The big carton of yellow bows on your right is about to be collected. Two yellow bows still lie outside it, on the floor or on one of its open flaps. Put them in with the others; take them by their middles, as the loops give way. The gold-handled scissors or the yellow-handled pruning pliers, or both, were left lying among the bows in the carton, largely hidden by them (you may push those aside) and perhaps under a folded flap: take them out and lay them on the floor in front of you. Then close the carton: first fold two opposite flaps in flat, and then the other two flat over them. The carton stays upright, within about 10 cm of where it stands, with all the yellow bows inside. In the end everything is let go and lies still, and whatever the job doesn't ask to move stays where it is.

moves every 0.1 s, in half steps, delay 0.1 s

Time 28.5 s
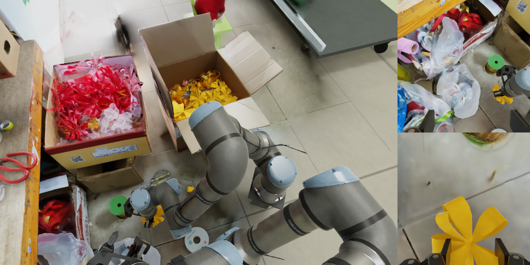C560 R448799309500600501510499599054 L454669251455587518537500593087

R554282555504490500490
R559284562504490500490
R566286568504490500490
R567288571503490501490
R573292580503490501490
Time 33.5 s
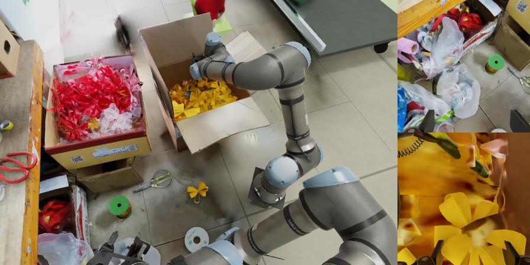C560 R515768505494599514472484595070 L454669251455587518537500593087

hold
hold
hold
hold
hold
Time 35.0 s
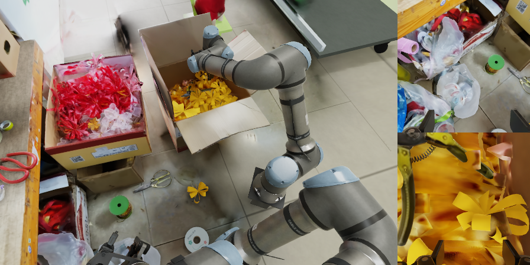C560 R515761502499600503470497595067 L454669251455587518537500593087

R405460373434488474475
R401486368440488476480
R425514391455492482485
R451534416470496487491
R473534446483498492500
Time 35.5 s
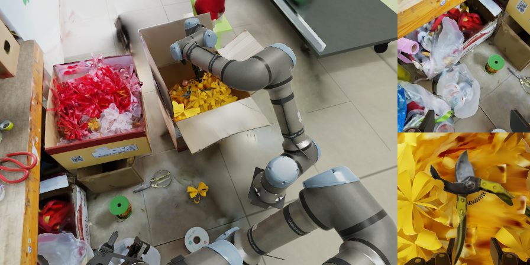C560 R502755485512596473466530589042 L454669251455587518537500593087

R487528469491500495500
R493518483
R498512490
R498508496
R499506498
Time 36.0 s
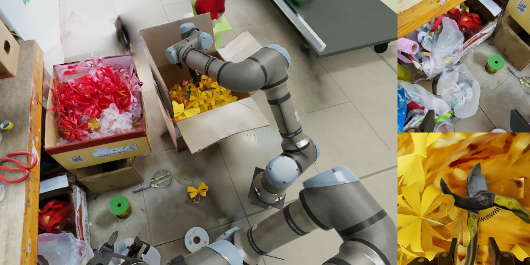C560 R500758480514594468466535587039 L454669251455587518537500593087

R499504498
hold
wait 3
R505514496
R508530492
R511540489
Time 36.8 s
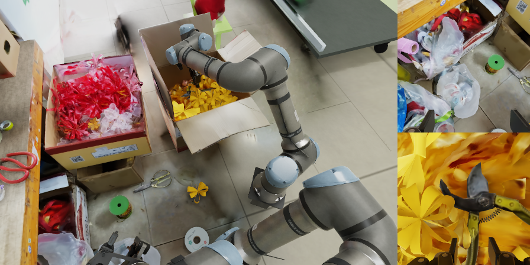C560 R500759479515593467467536587039 L454669251455587518537500593087

R510546487
R510546487
R508542488
R507540486
R505536487
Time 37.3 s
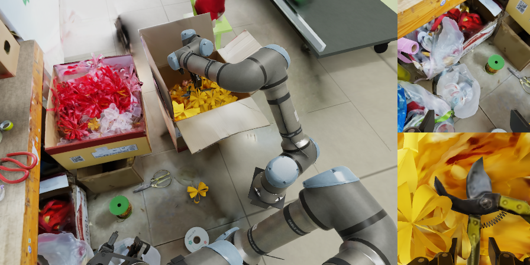C560 R501766478515593467467536587039 L454669251455587518537500593087

R504528490501498502460
R502518495501498502460
R501510497501498502460
hold
R501500497498500501468
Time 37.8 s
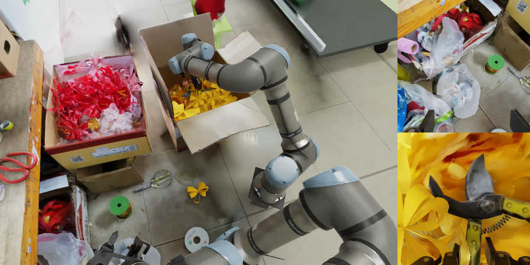C560 R502770476514594468466535587024 L454669251455587518537500593087

R500498500498500501482
R500498500498500501482
R500498500498500501482
hold
hold
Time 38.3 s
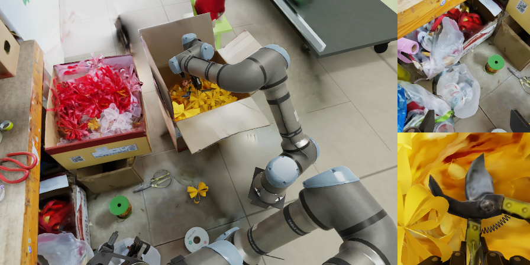C560 R502770476514593467467536587017 L454669251455587518537500593087

hold
hold
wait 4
R500480500
R500462500
R499428498
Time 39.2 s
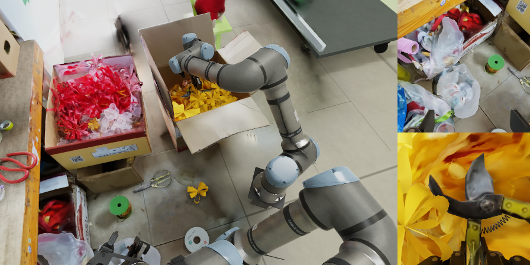C560 R502770476514593467466536587017 L454669251455587518537500593087

R499400498
R501370491
R502348484
R503340477
R504338472
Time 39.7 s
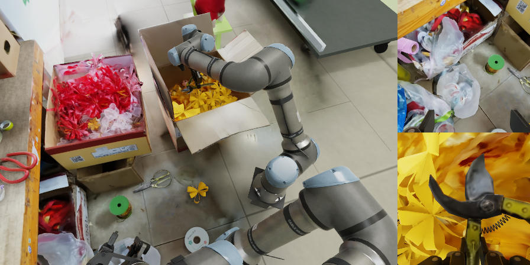C560 R502755475514593467466536587017 L454669251455587518537500593087

R504362474
R503384477
R501420482
R502450488
R499470492
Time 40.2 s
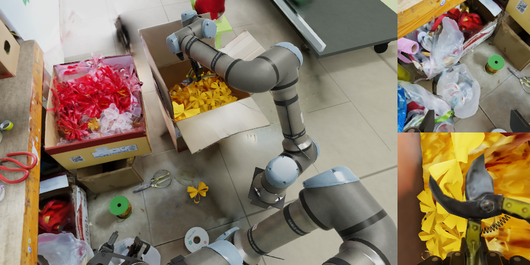C560 R503736472514593467466536587017 L454669251455587518537500593087

R500484496
R498490496
R499492498
R499494498
hold
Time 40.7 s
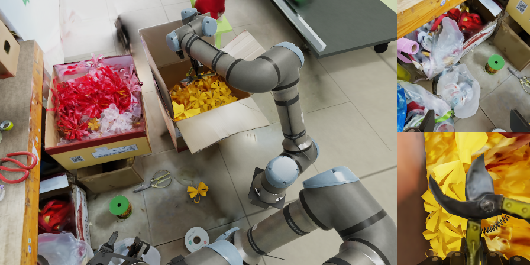C560 R503733472514593467466536587017 L454669251455587518537500593087

hold
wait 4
R507494480502500499490
R515486459502502499490
R531468415504506500490
R546454378506508499490
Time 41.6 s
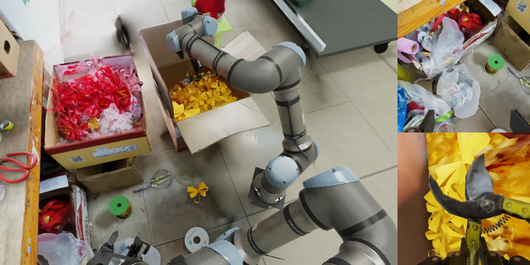C560 R503732469514594467467535587017 L454669251455587518537500593087

R557440343509512501490
R565432320511514500490
R570428307511514500490
R573426299511516500490
R564430292511516500490
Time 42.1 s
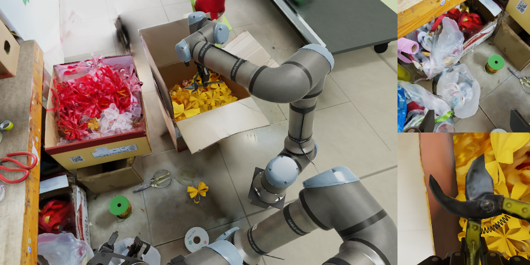C560 R511722447512595471472531591017 L454669251455587518537500593087

R553432288512516502490
R530442283512516502490
R511448280512516502490
R481462280512516502490
R457472281511518500490
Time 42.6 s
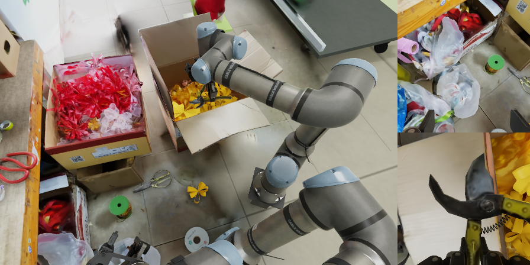C560 R517712414509597476479525595017 L454669251455587518537500593087

R432484288511516500490
R412492294511516500490
R397500298511516500490
R387504300511516500490
R381506303511516500490
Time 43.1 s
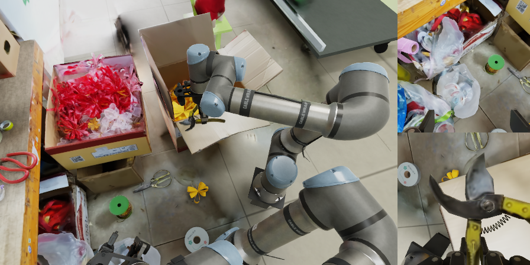C560 R506709383507598481488520597017 L454669251455587518537500593087

R377506302511516500490
R378512304512516502490
R376518305512516502490
R375534308513516501490
R376550311513518501490
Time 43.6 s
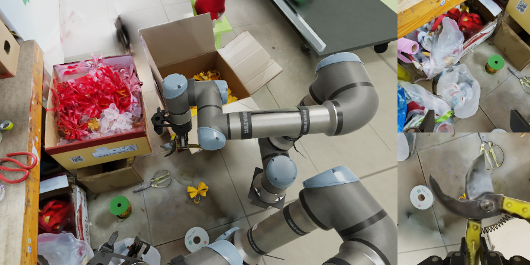C560 R488710353506599486496514599017 L454669251455587518537500593087

R382578320513518501490
R386600329513518501490
R396630347513518501490
R406654360513518501490
R420678382513518499490
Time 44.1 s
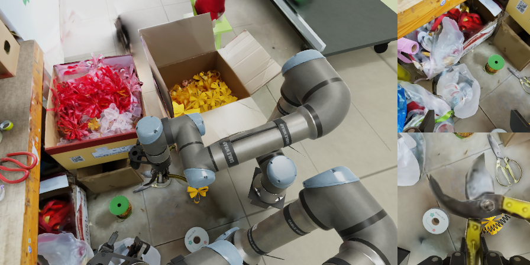C560 R470722327504600493505507600017 L454669251455587518537500593087

R432696401513518499490
R442710420513516499490
R450718434511516500490
R456724443512516502490
R460726447512516502490
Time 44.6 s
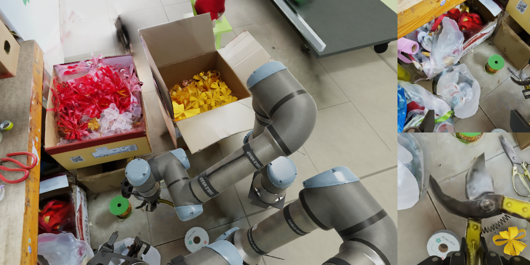C560 R459751312504600499514501599017 L454669251455587518537500593087

R461726449512516502490
R462726451513516499490
R467720458511514500490
R472714464508512499490
R480700474506508499490
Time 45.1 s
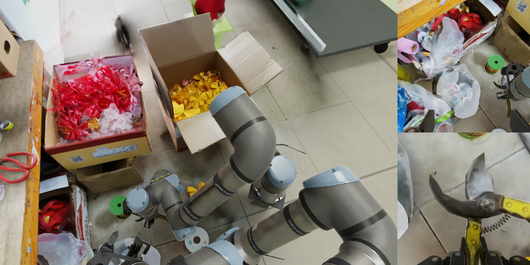C560 R453784304504600504522495597017 L454669251455587518537500593087

R489690485504504500490
R494668492
R499650498
R500620500
R501596502
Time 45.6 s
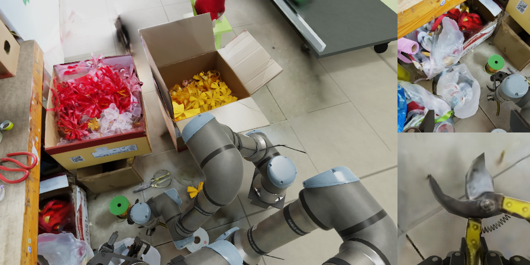C560 R451811302504600506524493597017 L454669251455587518537500593087

R501566502500500500524
R501542502500500500524
R501524502500500500524
R501512502500500500524
R501508502500500500523
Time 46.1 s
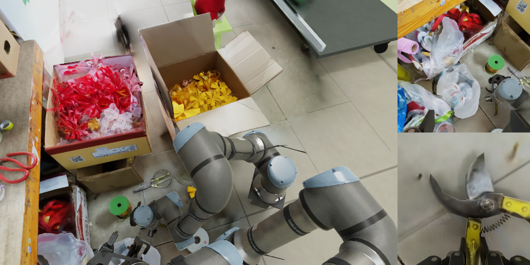C560 R451820302504600506524493597026 L454669251455587518537500593087

R501504502500500500508
hold
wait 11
R500478500501498497500
R502456499501494497500
R514414507501486493510
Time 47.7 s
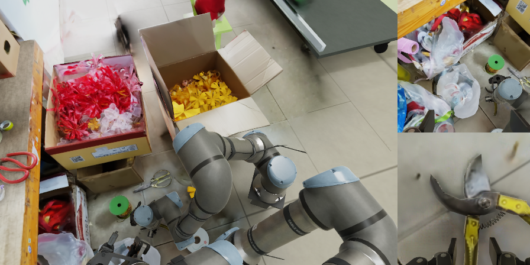C560 R451820302504600506524493597041 L454669251455587518537500593087

R528380514501478491510
R572378541502470488520
R610386564501466487520
R642408588501464487523
R663428602501464487519
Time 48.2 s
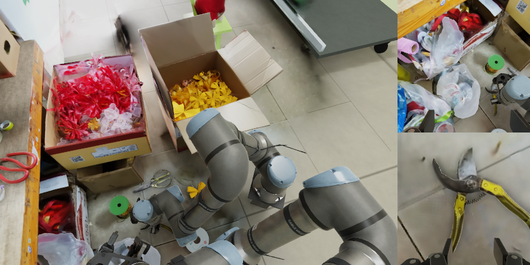C560 R458805306508599508512491599054 L454669251455587518537500593087

R670450619501466487521
R670468630502466488516
R663486644502468488518
R654500654501468491514
R635530645501472491513
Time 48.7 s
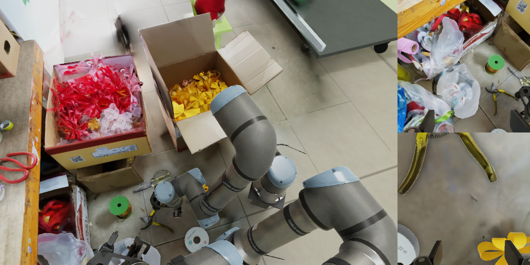C560 R483797324513599510493491599076 L454669251455587518537500593087

R619554632501476493509
R589568597500484496506
R564576568501490497500
R540558542
R521540524
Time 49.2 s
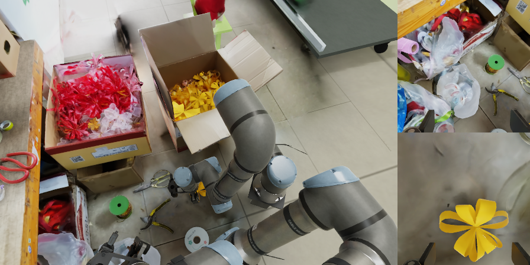C560 R499805341515598512482491598087 L454669251455587518537500593087

R512522512
R505512507
R502506504
R501504502
hold
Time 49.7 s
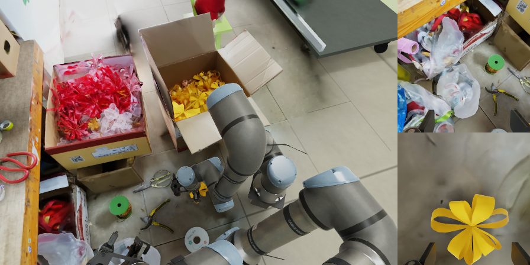C560 R501808344515598512481491598086 L454669251455587518537500593087

hold
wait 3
R501516502
R500534504
R502548506
R503556507
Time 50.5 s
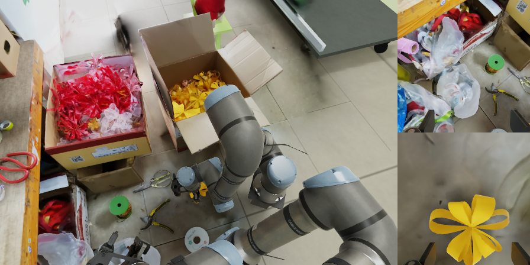C560 R501810344515598512481490598086 L454669251455587518537500593087

R503556507
R505554507
R504540505500500500460
R502528504500500500460
R501516502500500500460
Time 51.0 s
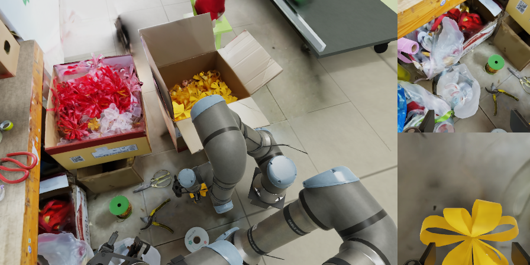C560 R502818345515598512481490598086 L454669251455587518537500593087

R500508500
R497504499500500500460
R497502499500500500460
R499500498500500500460
R499500498500500500460
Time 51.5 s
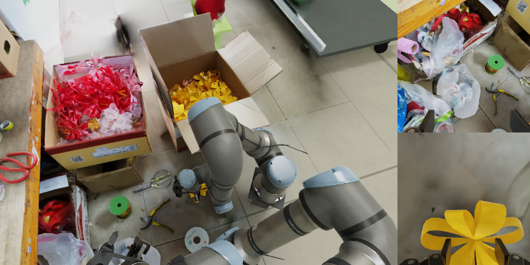C560 R502820345515598513481490598054 L454669251455587518537500593087

R500500500500500500460
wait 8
R495476493
R491454489498502501490
R482408477
R473368466497506503490
R467332458497508503490
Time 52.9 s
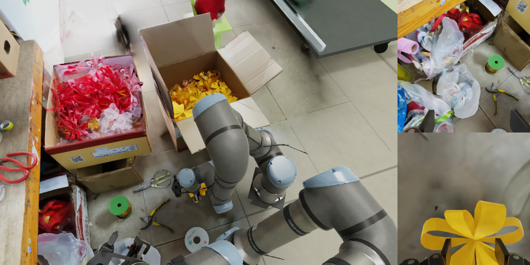C560 R501815344515598512481491598054 L454669251455587518537500593087

R463306453496508506490
R462290451496508506490
R464280452496508506490
R466276456496508506490
R469272459495510504490
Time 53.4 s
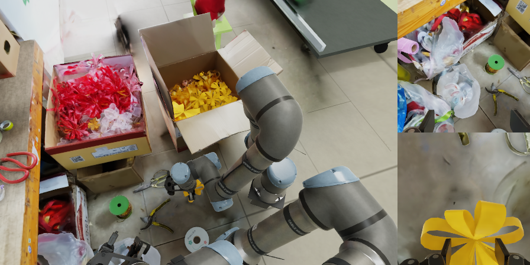C560 R495787337513599510485492599054 L454669251455587518537500593087

R473270462495510504490
R474270465495510504490
R475268467496510506490
R476268469496508506490
R480268484496510506490
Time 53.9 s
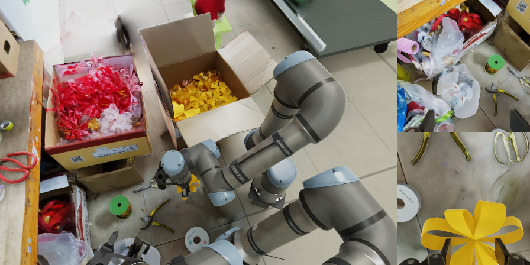C560 R490753332511599507490494599054 L454669251455587518537500593087

R487270499496512506490
R503292549496514506490
R520316594497518508490
R541366641499520507490
R555410675499520507490
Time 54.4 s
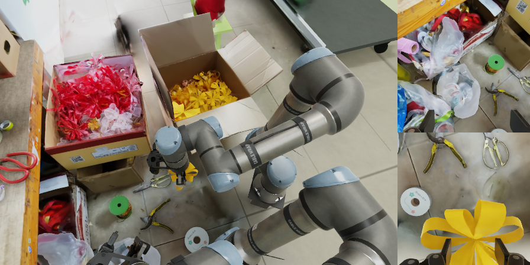C560 R488721335508600505497495600054 L454669251455587518537500593087

R564450697501520506490
R570476707500520504490
R574494714500520504490
R576504715500520504490
R577508717500520504490
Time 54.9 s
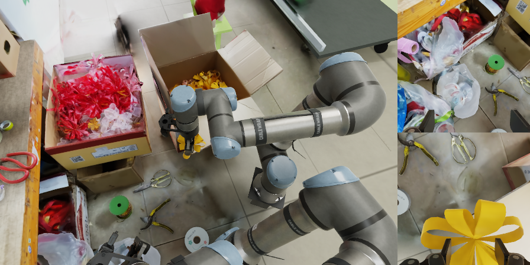C560 R497713364506600504507496600054 L454669251455587518537500593087

R577510717501520506490
R571514720502520504490
R567516719502520504490
R553520723502520504490
R541524724502520506490
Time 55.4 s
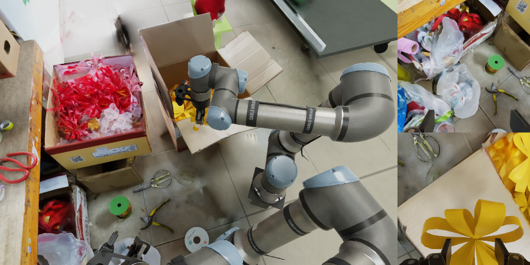C560 R507715397504600504518496598054 L454669251455587518537500593087

R522532725501520506490
R505538726501520506490
R487546725501520506490
R470550721501520506490
R456556719502518504490
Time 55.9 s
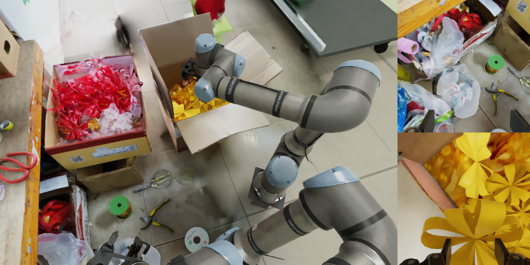C560 R510720430502600504528496596054 L454669251455587518537500593087

R444560717502518504490
R438564713502518504490
R435566710501518506490
R440588686500518504490
R446606664500516504490
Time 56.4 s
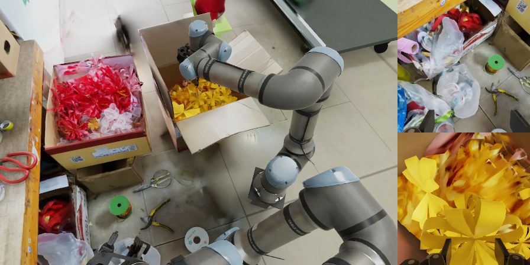C560 R501729463500600504538496593054 L454669251455587518537500593087

R462630620500512504490
R474646583501508502490
R485652547
R493652525
R498638510
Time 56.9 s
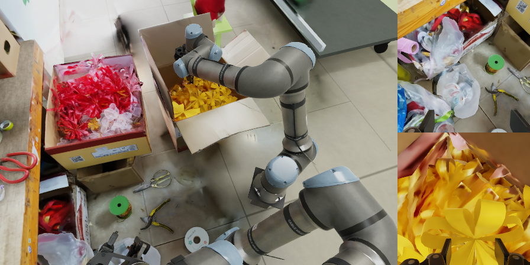C560 R495748480498600505543497590054 L454669251455587518537500593087

R500624504
R501602502
R502584499
R502558499500500500516
R502536499500500500516
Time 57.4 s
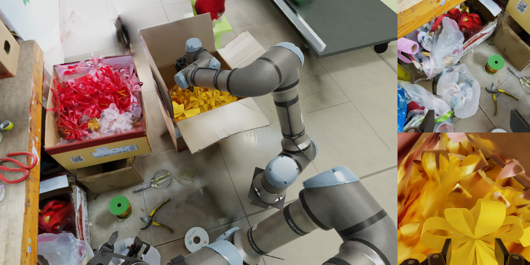C560 R495766481498600505543496590053 L454669251455587518537500593087

R501522497500500500516
R503512497500500500516
R503506497498500501516
hold
hold
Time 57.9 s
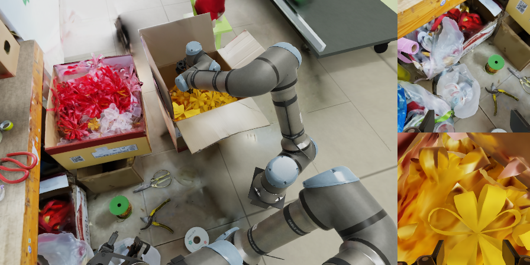C560 R495769481498600505543496590069 L454669251455587518537500593087

hold
hold
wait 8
R499476503503506503500
R498452501506510504500
R496406510511518511500
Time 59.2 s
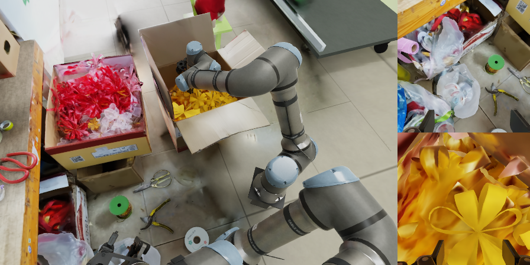C560 R495769481498600504543497590069 L454669251455587518537500593087

R494368518514526513500
R487342547517534519489
R484326574520538522489
R478322607521542524477
R474324628522544526477
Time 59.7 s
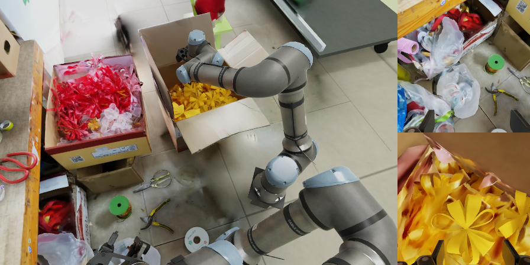C560 R494749486491599513555494583066 L454669251455587518537500593087

R471328643522544526472
R468332650522544526477
R468336655522544526472
R469338657522544526478
R469338657524544525472
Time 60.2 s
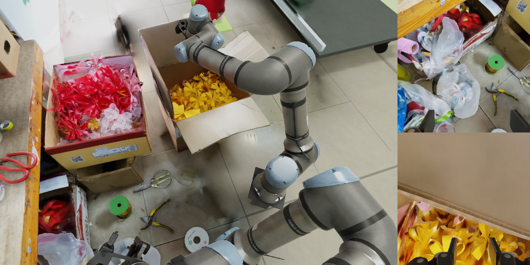C560 R489723508483595527573494568038 L454669251455587518537500593087

R469338657523544523478
R470346650521542524474
R472352644520540522479
R477378620517532519481
R481402599513526516486
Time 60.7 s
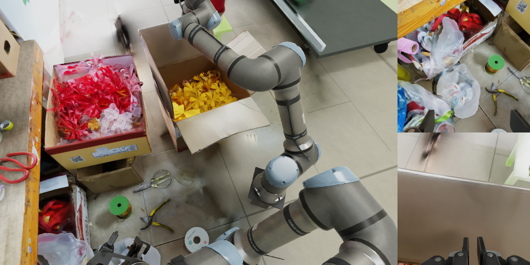C560 R484699531479588542587497550010 L454669251455587518537500593087

R489436566508518509491
R493462540505512507500
R498482520502506504500
R500494511
R500500504
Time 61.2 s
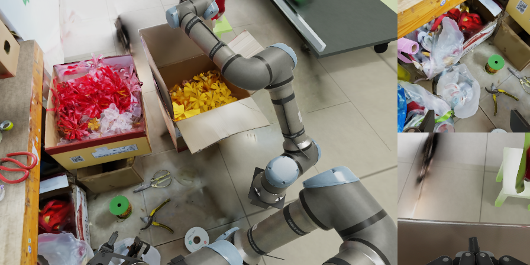C560 R482689540479585548591499542000 L454669251455587518537500593087

R499504503
R498504501
R500504500
hold
hold
